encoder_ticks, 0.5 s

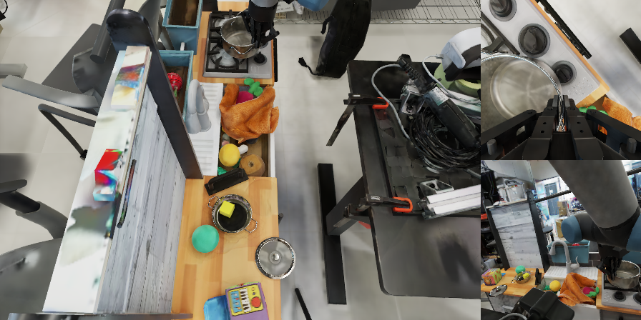R joints -216 -46 100 -149 -90 93, 603 -279 218, 7 -7 -99, -77 63 -10, 5. Camera 600 450 886, 3 -44 -90, -100 -7 0
-412,1526,3181,348,1020,3105,5

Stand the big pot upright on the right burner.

-413,1502,3183,367,1020,3105,0
